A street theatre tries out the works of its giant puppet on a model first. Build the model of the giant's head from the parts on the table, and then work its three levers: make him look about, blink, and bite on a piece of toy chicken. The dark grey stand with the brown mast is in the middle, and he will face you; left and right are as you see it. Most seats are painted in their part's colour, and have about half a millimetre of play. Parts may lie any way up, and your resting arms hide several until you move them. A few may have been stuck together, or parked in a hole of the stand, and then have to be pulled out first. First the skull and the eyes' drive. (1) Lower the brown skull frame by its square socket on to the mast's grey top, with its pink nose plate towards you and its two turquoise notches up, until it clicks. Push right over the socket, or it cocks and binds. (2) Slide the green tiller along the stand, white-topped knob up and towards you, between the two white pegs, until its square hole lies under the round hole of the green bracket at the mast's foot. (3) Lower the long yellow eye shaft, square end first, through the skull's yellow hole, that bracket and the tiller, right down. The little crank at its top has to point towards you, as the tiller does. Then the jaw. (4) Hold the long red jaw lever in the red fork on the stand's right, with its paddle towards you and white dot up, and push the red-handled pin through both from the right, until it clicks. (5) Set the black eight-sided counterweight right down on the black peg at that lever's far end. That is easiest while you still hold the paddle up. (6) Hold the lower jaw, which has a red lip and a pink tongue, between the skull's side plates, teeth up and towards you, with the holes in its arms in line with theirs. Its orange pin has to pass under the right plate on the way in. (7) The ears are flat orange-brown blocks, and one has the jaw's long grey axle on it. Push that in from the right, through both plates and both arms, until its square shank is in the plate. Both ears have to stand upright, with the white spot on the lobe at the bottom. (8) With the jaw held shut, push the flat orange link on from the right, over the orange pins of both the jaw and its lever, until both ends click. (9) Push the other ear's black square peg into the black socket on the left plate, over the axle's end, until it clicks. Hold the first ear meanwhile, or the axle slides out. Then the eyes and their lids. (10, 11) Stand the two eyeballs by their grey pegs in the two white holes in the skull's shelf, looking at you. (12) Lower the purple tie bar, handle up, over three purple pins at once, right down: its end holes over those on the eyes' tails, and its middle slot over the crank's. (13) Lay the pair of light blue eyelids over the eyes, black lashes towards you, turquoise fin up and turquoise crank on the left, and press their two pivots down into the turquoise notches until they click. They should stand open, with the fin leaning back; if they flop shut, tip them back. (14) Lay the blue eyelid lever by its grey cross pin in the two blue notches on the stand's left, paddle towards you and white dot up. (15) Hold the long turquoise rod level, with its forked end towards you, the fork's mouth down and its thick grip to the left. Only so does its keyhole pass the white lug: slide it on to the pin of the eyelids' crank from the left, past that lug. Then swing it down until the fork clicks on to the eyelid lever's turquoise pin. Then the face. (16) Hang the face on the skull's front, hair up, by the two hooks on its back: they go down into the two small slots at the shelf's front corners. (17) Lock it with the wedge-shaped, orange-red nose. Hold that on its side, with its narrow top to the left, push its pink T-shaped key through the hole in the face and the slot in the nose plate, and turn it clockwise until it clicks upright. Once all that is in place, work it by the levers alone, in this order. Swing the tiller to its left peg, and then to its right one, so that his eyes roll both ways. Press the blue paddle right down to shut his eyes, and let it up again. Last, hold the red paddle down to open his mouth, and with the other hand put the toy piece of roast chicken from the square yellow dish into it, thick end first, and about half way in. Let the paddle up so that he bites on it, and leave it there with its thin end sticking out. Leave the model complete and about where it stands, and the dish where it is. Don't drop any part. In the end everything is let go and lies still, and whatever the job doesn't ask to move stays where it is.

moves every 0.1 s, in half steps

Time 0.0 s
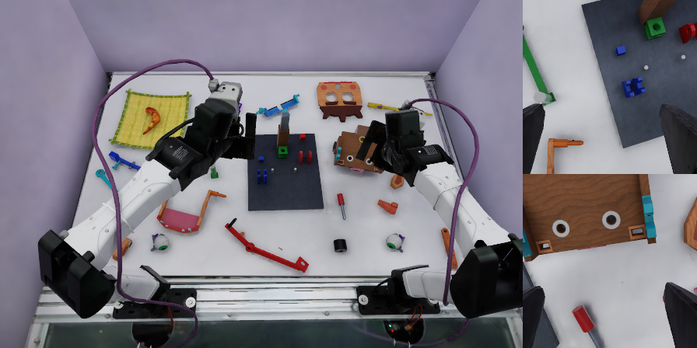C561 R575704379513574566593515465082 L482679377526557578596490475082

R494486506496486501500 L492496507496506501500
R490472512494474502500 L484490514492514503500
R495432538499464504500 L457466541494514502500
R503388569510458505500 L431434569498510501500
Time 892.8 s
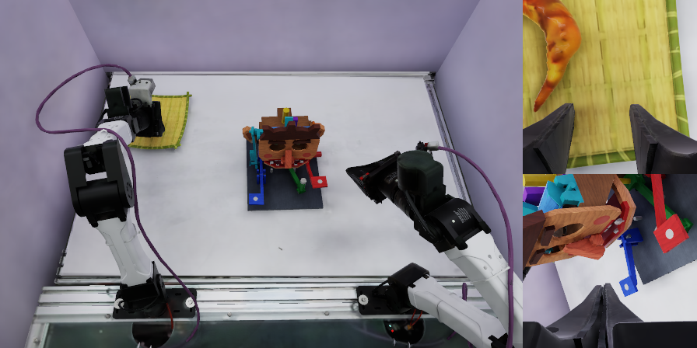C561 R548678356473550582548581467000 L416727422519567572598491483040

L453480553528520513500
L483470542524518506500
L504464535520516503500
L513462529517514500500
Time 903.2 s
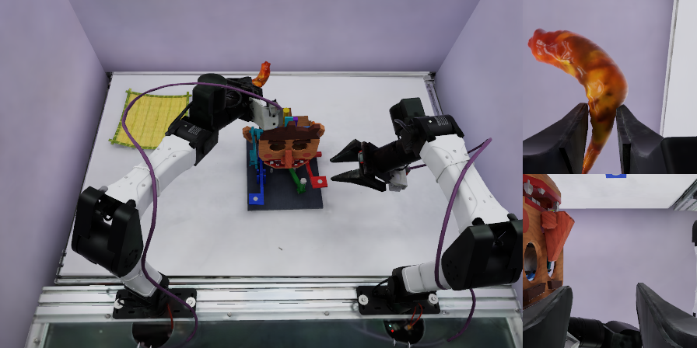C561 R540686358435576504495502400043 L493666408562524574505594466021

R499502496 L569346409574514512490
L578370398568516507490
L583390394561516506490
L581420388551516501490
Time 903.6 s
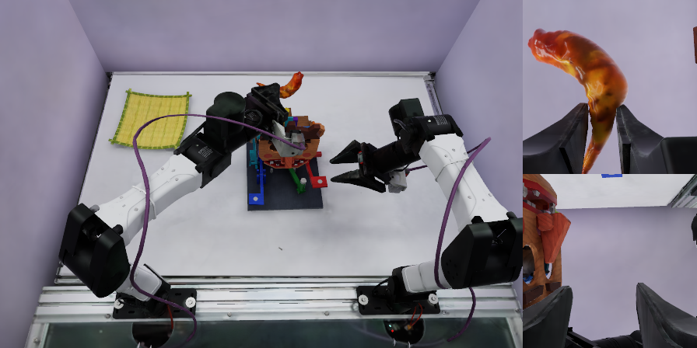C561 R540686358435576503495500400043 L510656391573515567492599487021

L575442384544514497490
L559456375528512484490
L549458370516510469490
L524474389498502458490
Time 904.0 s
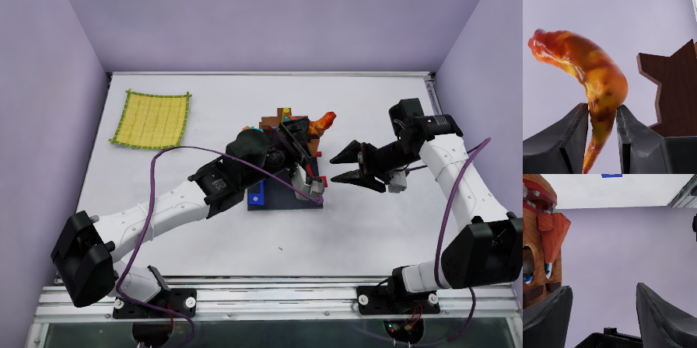C561 R540686358435576503495500400043 L523659371582515556486599494021

L502490412482494451490
L485534471479482465490
L482568515480472480490
L488594538486474497490
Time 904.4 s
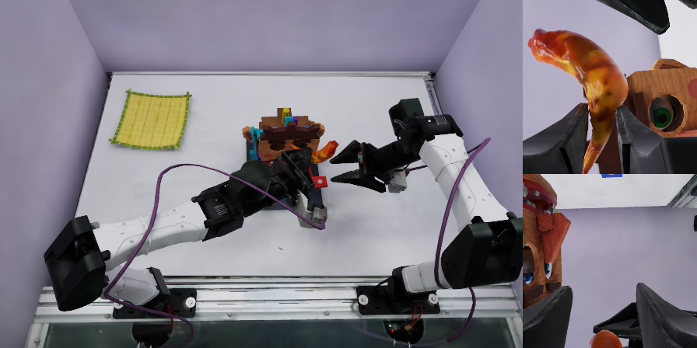C561 R540686358435576503495500400043 L525670359584517552491598483021

L496614542491478510490
L501604532496486512490
L502584523501492508490
L504552518510500503490
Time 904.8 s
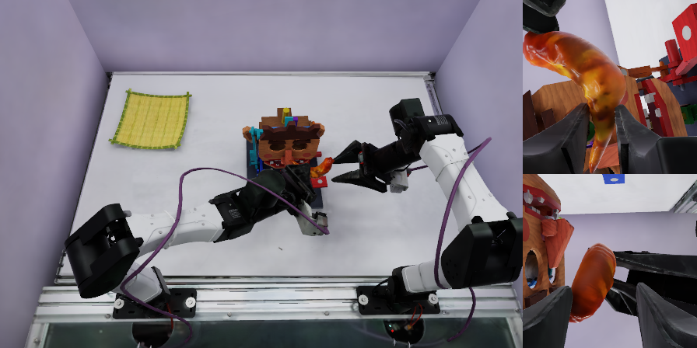C561 R541687358437577504494500400044 L526691361579532553479594474020

R495496498 L506556511511506507490
R492492496502498506500 L507564502515512512490
R492492496500498506500 L513560493519518510490
R497496497 L519508487529518498484
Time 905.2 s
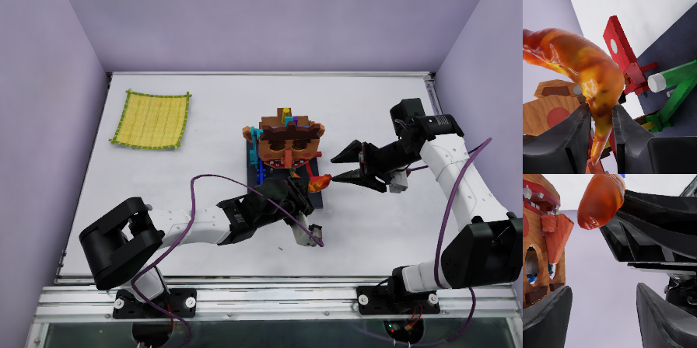C561 R540686358435576503494499400044 L527707359578543546465590476017

L529450485538518482484
L530406494543512472484
R502504499 L525390499544508467490
R502504499 L517396500538504469490
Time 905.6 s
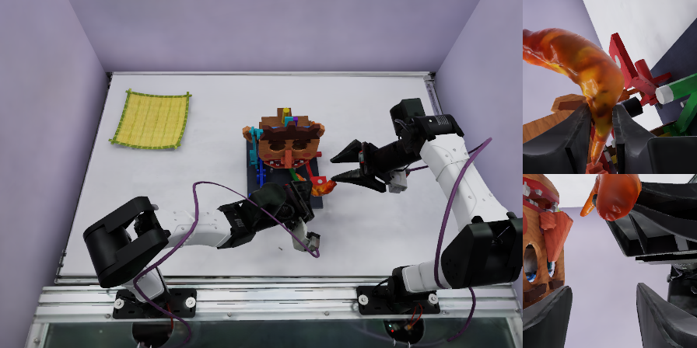C561 R540686358434575503494499400044 L529705357582537544464593488017

R502504499 L510402503534502471490
R502504499 L506412504528500473490
R502504499 L503420503524498472490
R502504499 L503428503518498474490
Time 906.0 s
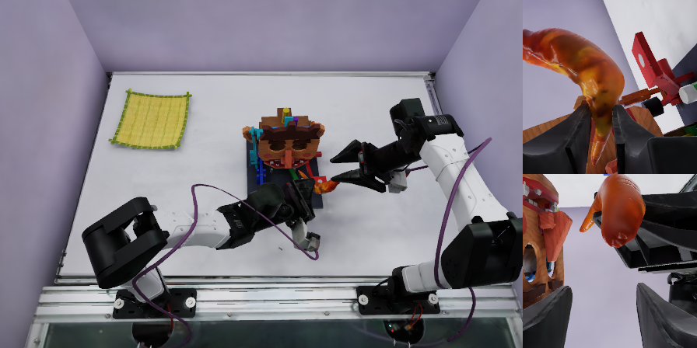C561 R540686358434575503494499400044 L530701357584532545466594495017

R502504499 L501434504517496477490
R504504499 L501434504517496477490
R504502499 L501434504517496477490
R502502499 L502436506515496478490
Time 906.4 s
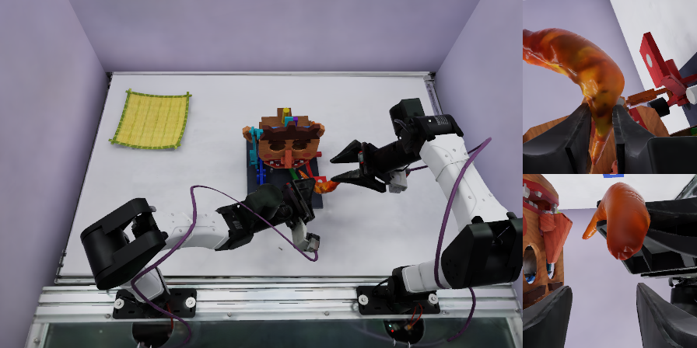C561 R540686358435576503494499400044 L530699357585529544469595497017

L501446508512496481490
L501458508509496484490
L501472508507496489490
L500482506504496492490
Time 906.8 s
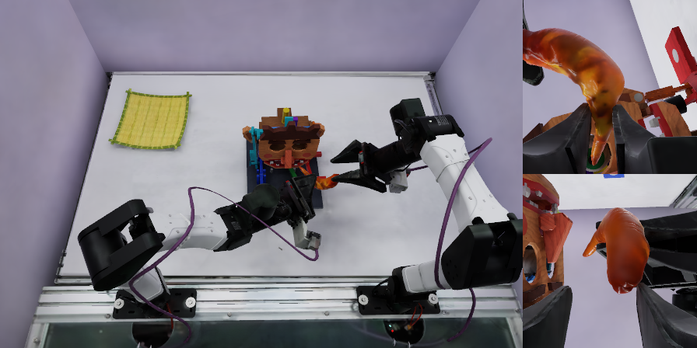C561 R540686358435576504494500400044 L530695357586523546474596500017

L502484506504498494490
L503486503502498495490
L504490501
L504492499
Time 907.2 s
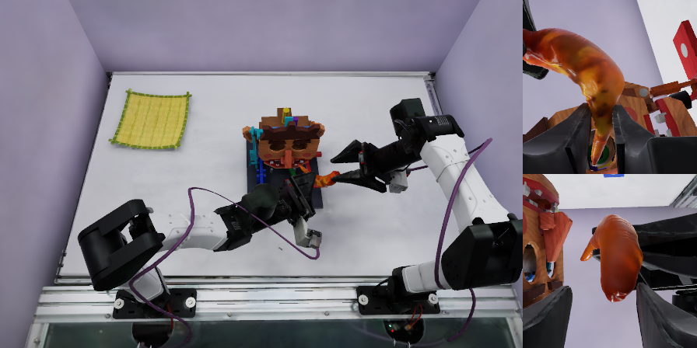C561 R540686358435576504494500400044 L530694358585521548475597501017

L504494499
L504496499
L504496499
L504498499
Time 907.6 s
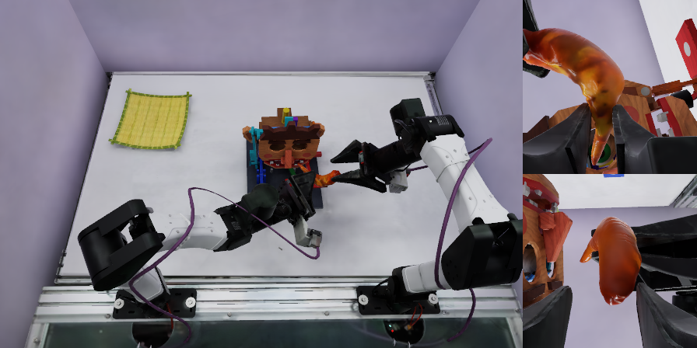C561 R540686358435576504494500400044 L530693358585521549476597501017

L504498499
L504498499
L504498499
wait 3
R502506499494510496500
R504508499490518491500
R502508495486524486500
R502502495488528485500
R500496494491526486500
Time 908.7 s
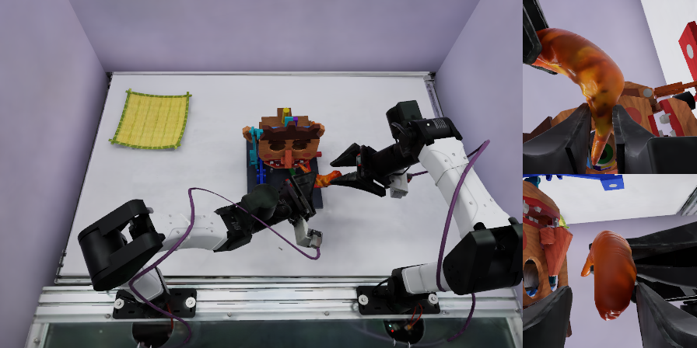C561 R540687357439579503488495401044 L530693358585520548476597502017

R499494492492524490500
R499492496496518495500 L497504503
R500494500497514497500 L495506504
R501494504498510501500 L495508504
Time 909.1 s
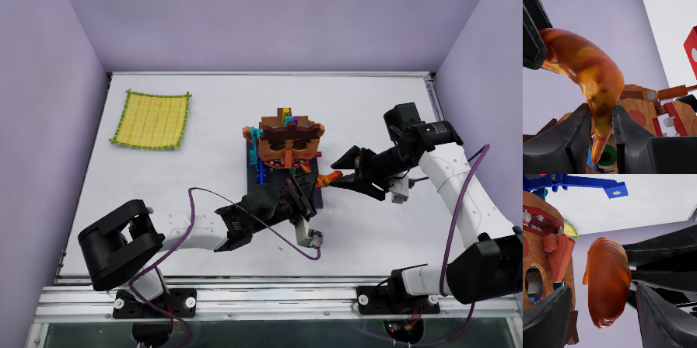C561 R540687355444582505481493402044 L531692357586519547477597502017

R499494504500506500500 L495508504
R499492503 L495508504
R499492503 L495508504
R499492503 L497508503
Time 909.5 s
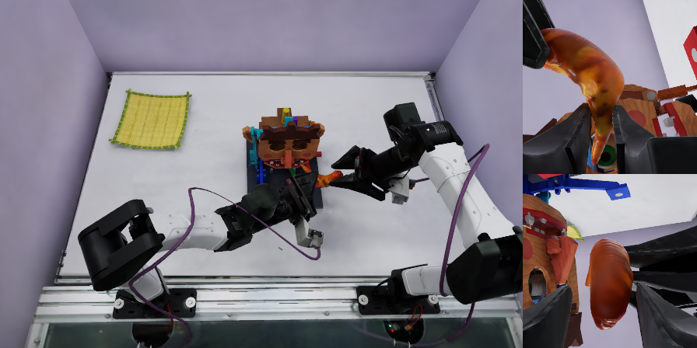C561 R540688355444583505478492403044 L531692357586519547477597502017

R499492503 L497508503
R498492501 L498508501
R498494501 L496508501
R498494501 L498506501
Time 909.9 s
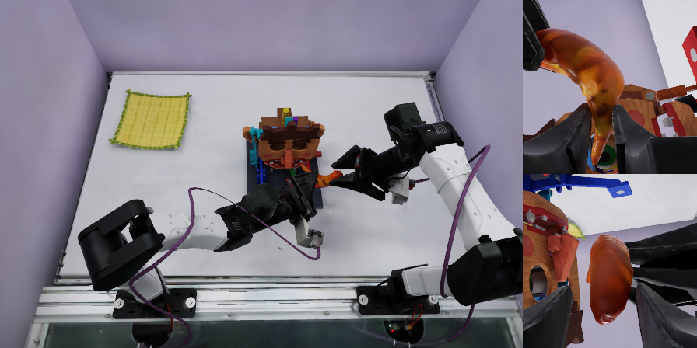C561 R540687356444583506478492403044 L531692357586519547477597502017

R498496501 L498506501
L500504500
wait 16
R495512498490502497500
R492524496482498496500
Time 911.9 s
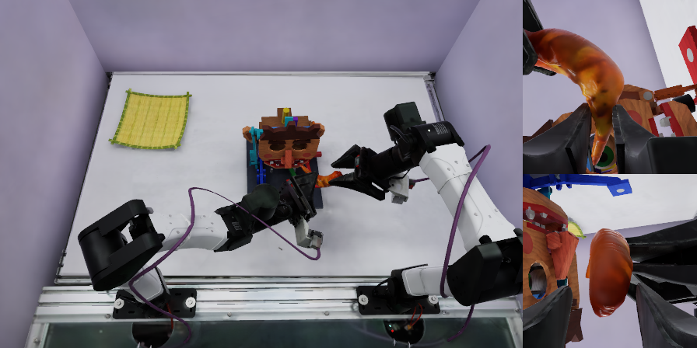C561 R540686356444582506478493403044 L531693357586520547476597502017

R492524496482498496500
R497524497482500496500
R502516493486502497500
R504510492490502497500
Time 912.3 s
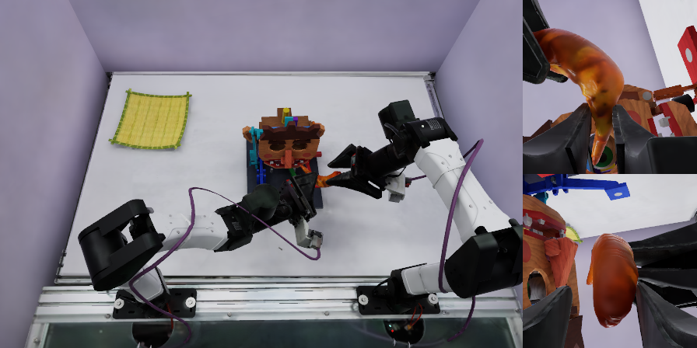C561 R539688357444583503479490403044 L531693357586521547476597501017

R504510492490502497500
R503510490490502497500
R504510492490502497500
R502510495493502498500
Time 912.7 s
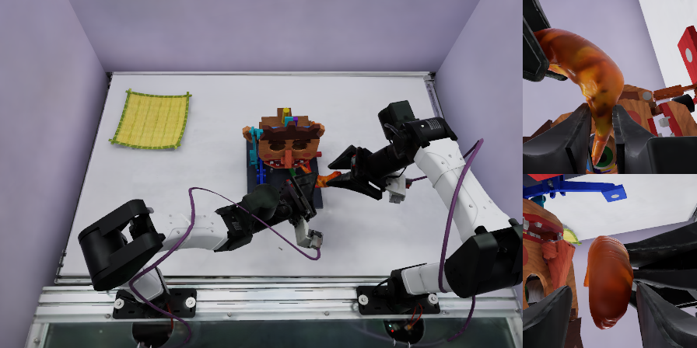C561 R539689356445583501479488403044 L531693357586521547476597501017

R501508497495502498500
R502504499
hold
hold
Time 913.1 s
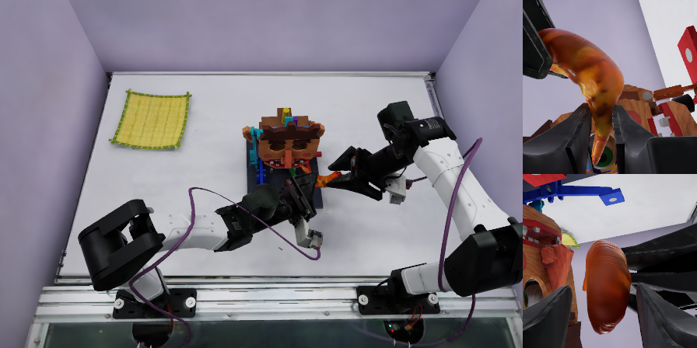C561 R539689355445584500479487403044 L531693357586520547476597501017

R496508501
R492514503498504501500
R492518503498500501500
R494518502
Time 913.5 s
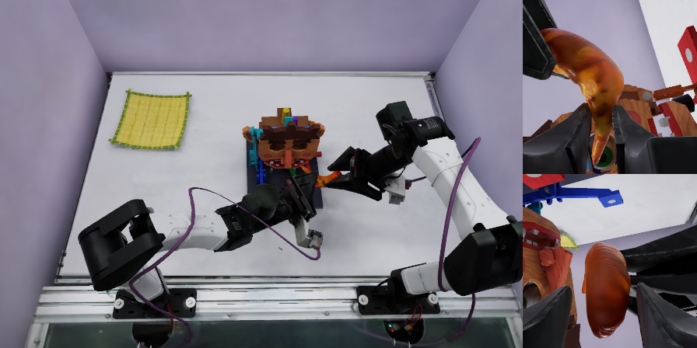C561 R538690355445584499480486403044 L531693357586520547476597501017

R496516501
R496514501
R498514501
R498514501
R498514501
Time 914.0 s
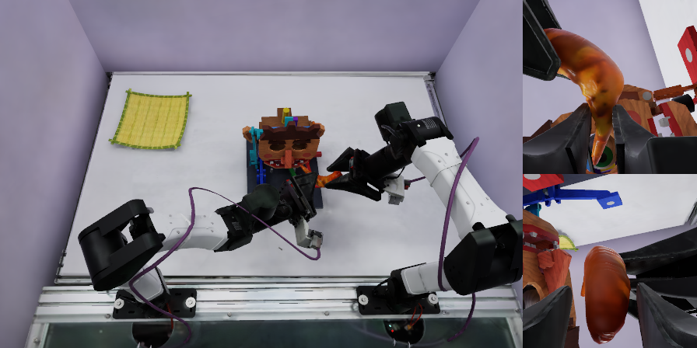C561 R538691355446584499480486403044 L531693357586520547476597501017

R499510503
R497504503
hold
hold
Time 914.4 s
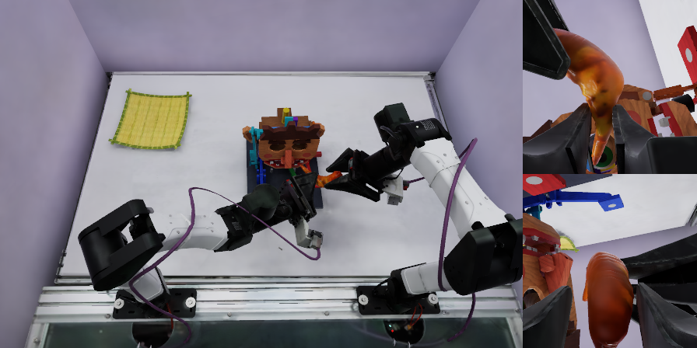C561 R538691355445584499480486403044 L531693357586520547476597501017

hold
hold
R499500498498502501460
R499500498498502501460
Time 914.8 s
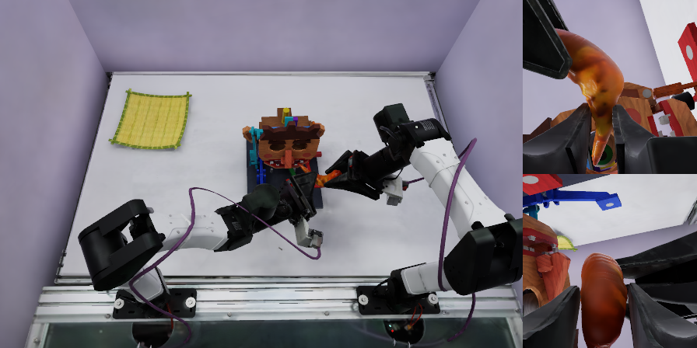C561 R538691355445583499481486403033 L530693358585520548476597501017

R501500502498502501467
R503500503500502500473
R503500503500502500473
R501500502500502500473
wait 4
L501500497500502500517
L501500497500502500517
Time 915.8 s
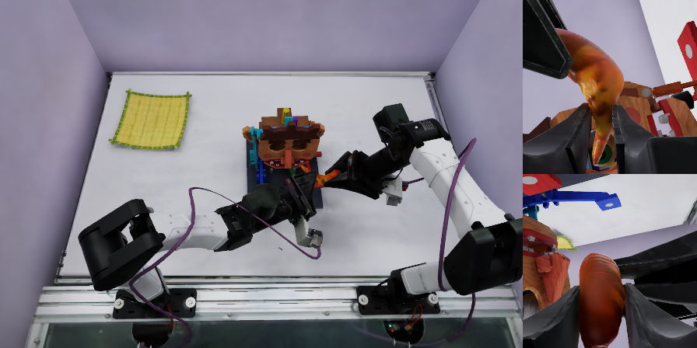C561 R538692355445583498481485403027 L530693358585521548476597501024

L501500497500502500517
hold
L497500503
L497500503
L497500503
L496500501
L497500503
L497500503
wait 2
L497500497
L494500496
L489498493
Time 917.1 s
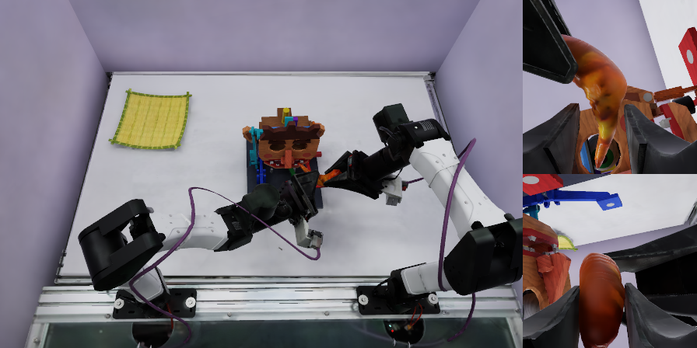C561 R538692355445583499481486403027 L531693357586520547476597502033

L485498493
L481502490
L477510489
L469510484
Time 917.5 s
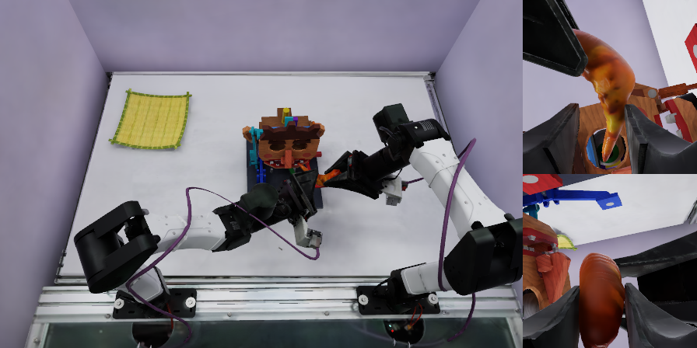C561 R537692355444583499481486403027 L530691357586519547477597502033

L461510480
L462512482498500505500
L466518482496500506500
L471530485494500508500
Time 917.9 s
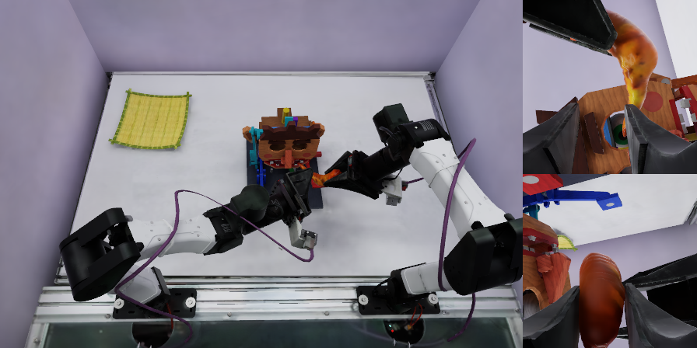C561 R537692355445583499481486403027 L526686355587516548480598504033

L472540482493500511500
L471544483493500511500
L471540483495500510500
L471536485495500510500
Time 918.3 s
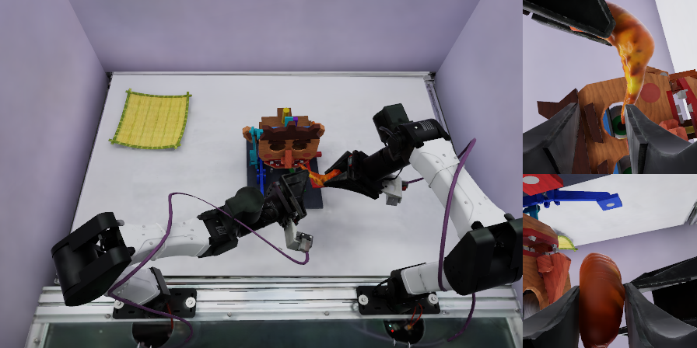C561 R538692355445583499481486403027 L524686354587516547480598504033

L478536487495500510500
L484540491495500510500
L487544492493500511500
L487546492494498513500
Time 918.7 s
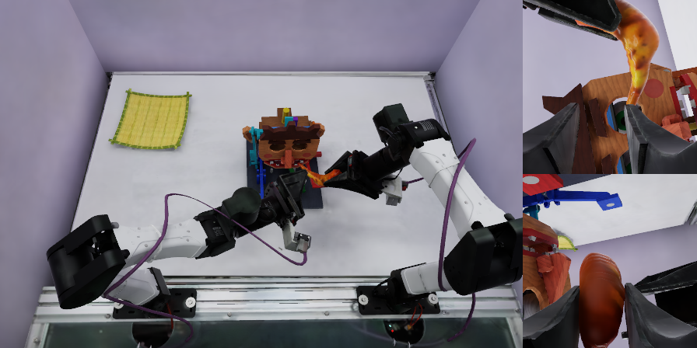C561 R538692355445583499481486403027 L523685353587515548481598504033

L487546492493500511500
L487540494495498510500
L492524496498500505500
L497506499
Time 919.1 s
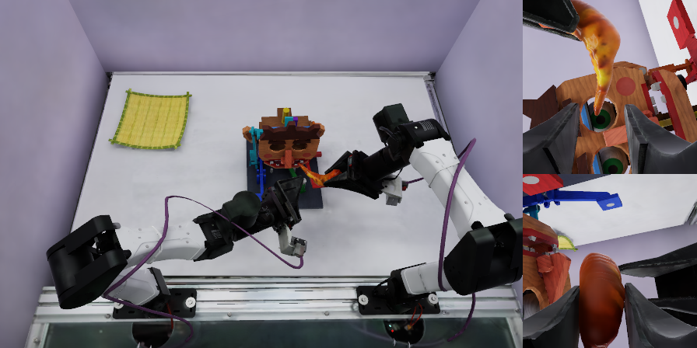C561 R538692355445583499481486403027 L521691352585521547476597501033

hold
L500496500
L500496500
L500496500
L503494501
L503492501
L503492501
L503492501
L503494501
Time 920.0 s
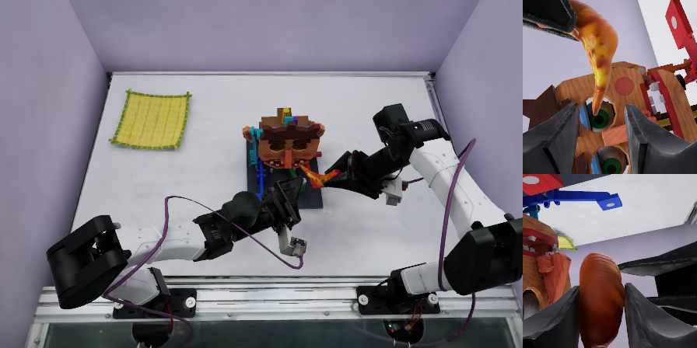C561 R538692355445583499481486403027 L521691352585521547476597501033

L502494499
L502496499
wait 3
L492512494499494509500
R500500500496502501490 L483526487500490517500
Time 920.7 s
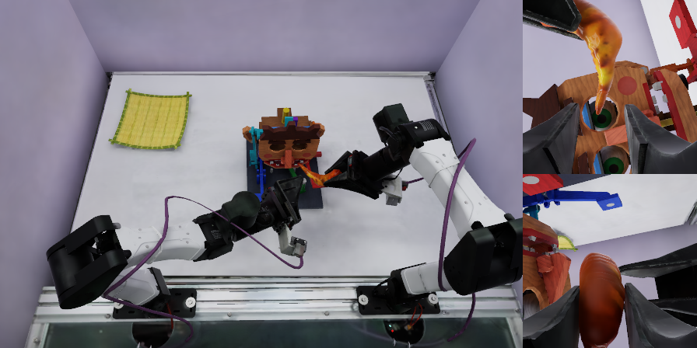C561 R538692355445583499481486403027 L521691352585520548476597502033

R499500503498502501490 L475530466502490523500
R498500507501502502490 L468536448502490529500
R491504499513488502490 L459542434503492533500
R485508493526472501490 L455544429507492536500
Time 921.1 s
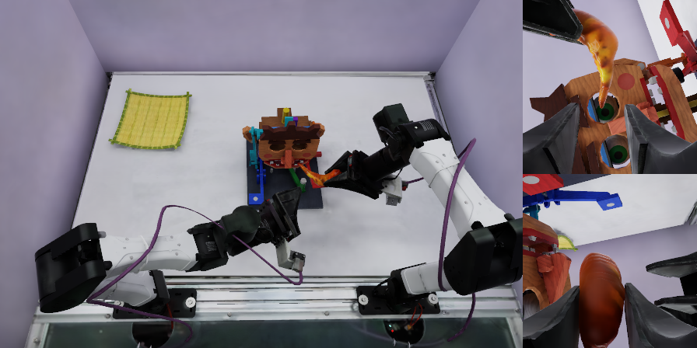C561 R537692355445583499481486403027 L518690343583524550470595504033

R477520472536456500490 L456546443506492534500
R472530453544442499490 L460546459506492530500
R474534446546438498490 L469542484502492525500
R480528450549434500490 L475538496501492521500
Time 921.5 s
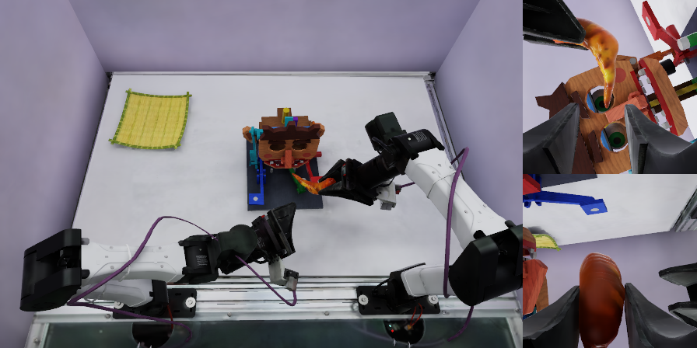C561 R534695350444583499489492401027 L515692336581529551463593507033

R486524462551436499490 L484532502500494517500
R490524465551436499490 L488528502500496513500
R492524467546440498490 L491524499500498511500
R493522469544442499490 L491522499500498511500
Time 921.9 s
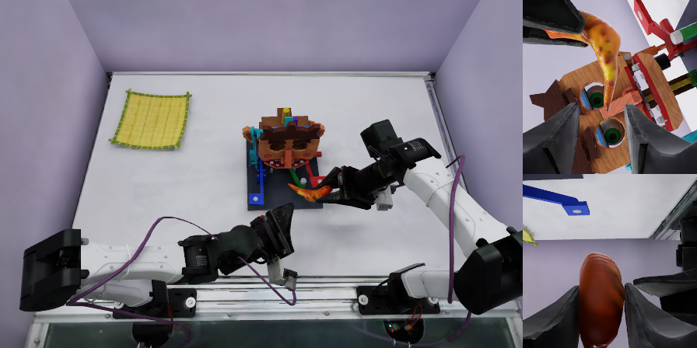C561 R532696347444583500499500400027 L514693337580530552461592506033

R498518475540448498490 L493522498500498511500
R499516479535452498490 L493518498499500509500
R500512483533456499490 L497512499
R500512483531458497490 L498508501
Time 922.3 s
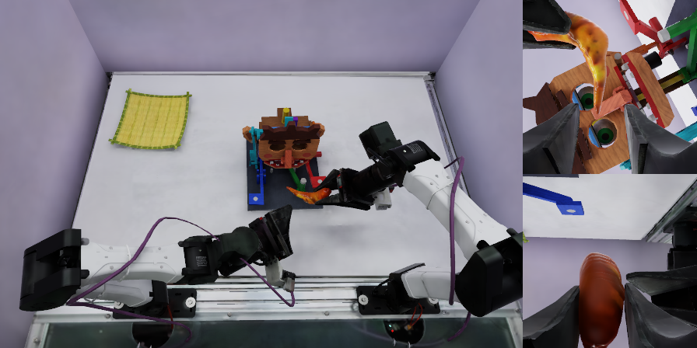C561 R532697346444583501504504400027 L513696336578534553457590506033

R500512483531458497490
R502512482529460498490
R503510484529462498490
R503508486527464499490
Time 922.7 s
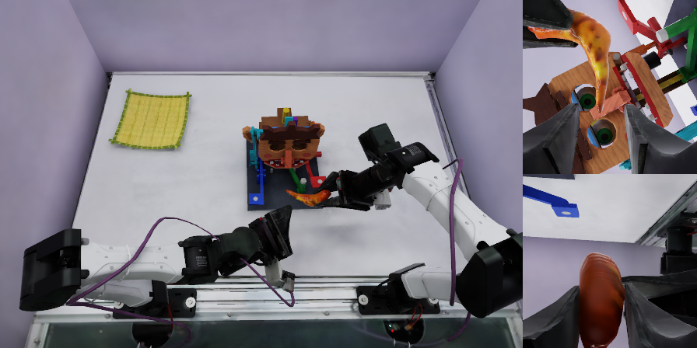C561 R532698345444583501508507401027 L513696336578535553456590506033

R502504489525466499490
R501502491521470499490
R501502491517474500490
R501502491515478499490
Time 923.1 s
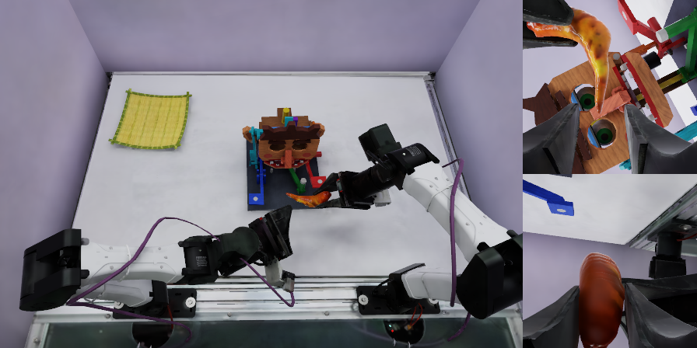C561 R532698345444583502514512402027 L513696336578535553456590506033

R500502494511482500490
R500502494508486499490
R501502496506490500490
R501502497504492501490
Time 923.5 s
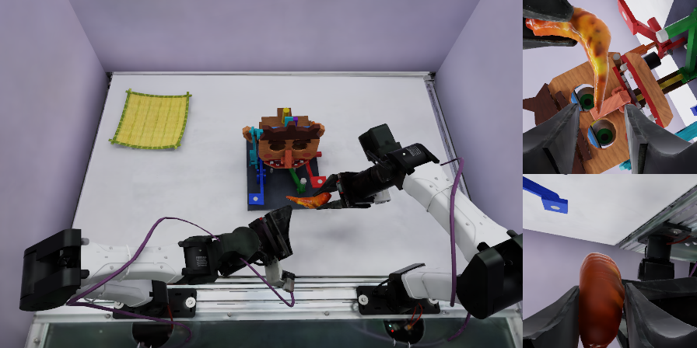C561 R532698344444583502521516404027 L513696336578535553456590506033

R499500498
hold
hold
hold
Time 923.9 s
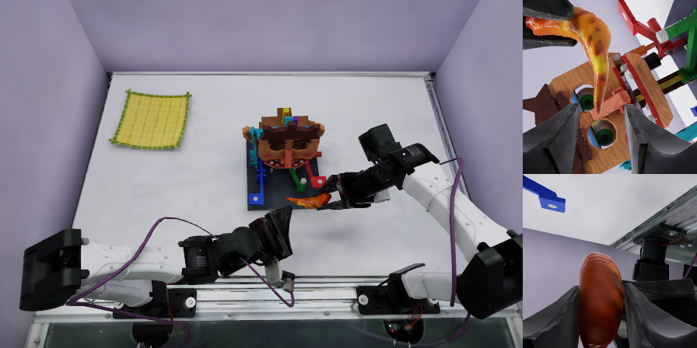C561 R532699344444583502523518404027 L513696336578535552456590506033

L515500507494498489500
L529502515487496481500
L527500516487494481500
L526496520487494481500
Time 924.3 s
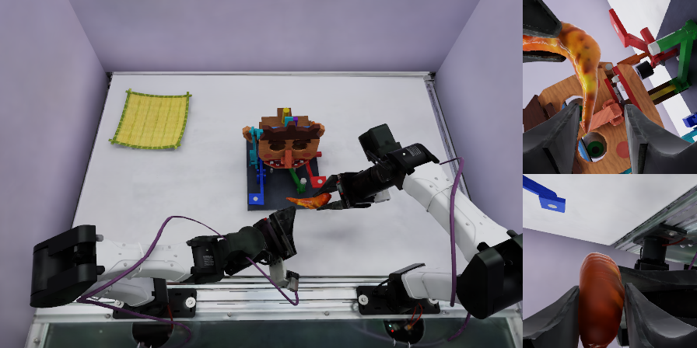C561 R532699344444583502523518404027 L516700337578536551457590503033

L525484521491494482500
L522480520495496485500
L524480519495496487500
L524472519497496486500
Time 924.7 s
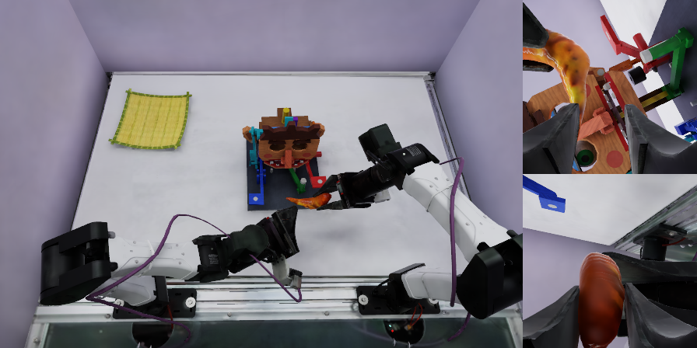C561 R532699344444583502523518404027 L517703339578537551457590500033

L528470520499496485500
L526466518499496485500
L526464518499496485500
L524462519499496485500
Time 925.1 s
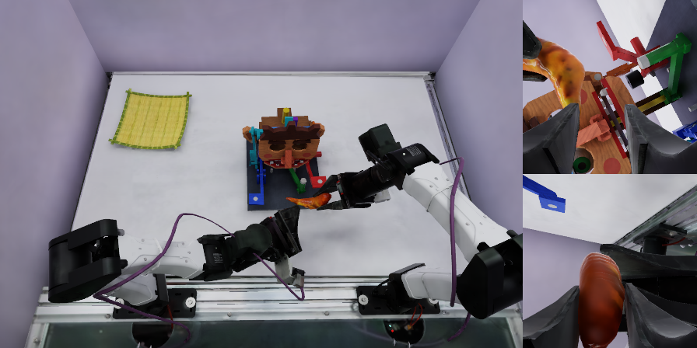C561 R532698344444583502523518404027 L519704340577537551457590500033

L527466522499496485500
L524466519499496485500
L519462519499496485500
L516456515501496485500
